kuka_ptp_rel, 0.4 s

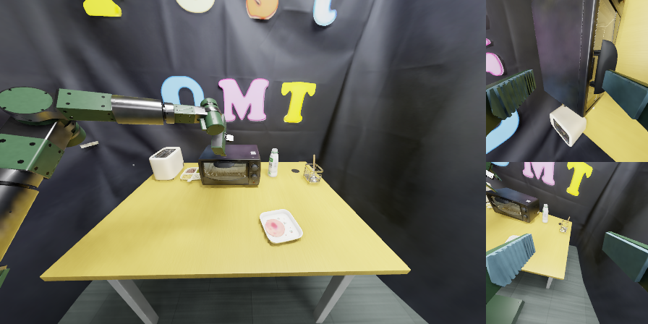R joints 148 29 -56 -123 127 90 26, 261 -464 414, 93 3 -36, 15 -95 29, 86. L joints -39 86 25 -76 -91 63 17, 778 98 279, 71 -2 -70, -70 1 -71, 86. Torso joints 505. Base. Camera 129 1 511, 90 0 -44, 0 -100 0

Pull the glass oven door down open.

R: PTP_REL {A1 -3.98, A2 -0.50, A3 -1.61, A4 -8.19, A5 -2.48, A6 -8.75, A7 10.72}
L: PTP_REL {A1 4.60, A2 1.35, A3 2.65, A4 4.70, A5 1.79, A6 -3.22, A7 0.71}
SET_base({forward 0.0, left 0.0, turn_left -0.04})
